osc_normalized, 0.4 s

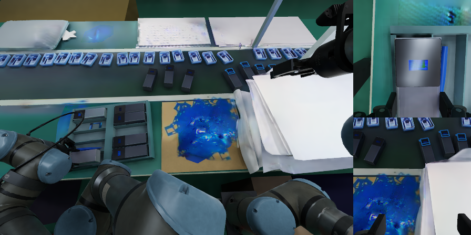R 378 -343 427, 50 1 -87, 3 -100 1, 88. L 239 425 93, 13 1 -99, 99 10 13, 55. Camera 72 -1 750, 47 -3 -88, -4 -100 1

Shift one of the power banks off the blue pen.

[0.000, 0.000, 0.000, 0.000, 0.000, 0.000, -1.00, -0.008, -0.005, -0.042, 0.000, 0.000, 0.000, -0.02]
